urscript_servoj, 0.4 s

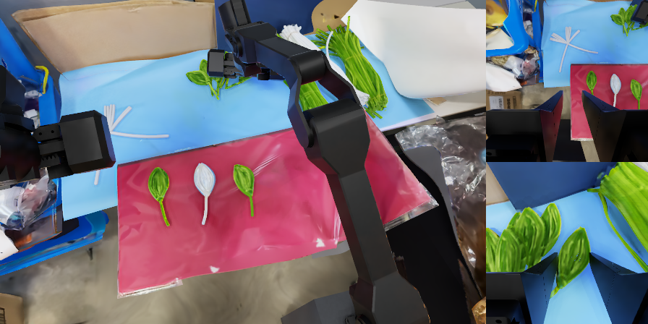R joints 9 150 124 -30 15 21, 624 -144 14, 57 -16 -81, -28 -96 0, 39. L joints -2 69 72 -64 -2 -4, 283 196 244, 49 2 -87, 4 -100 0, 24. Camera 37 5 581, 49 -12 -86, -22 -98 1
servoj([0.1546, 2.6179, 2.1606, -0.5259, 0.2531, 0.3644]) # right
rq_move(140) # right
servoj([-0.0380, 1.1966, 1.2540, -1.1100, -0.0356, -0.0638]) # left
rq_move(182) # left

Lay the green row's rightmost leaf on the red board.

servoj([0.1445, 2.6162, 2.1913, -0.5625, 0.2451, 0.3584]) # right
rq_move(162) # right
rq_move(184) # left
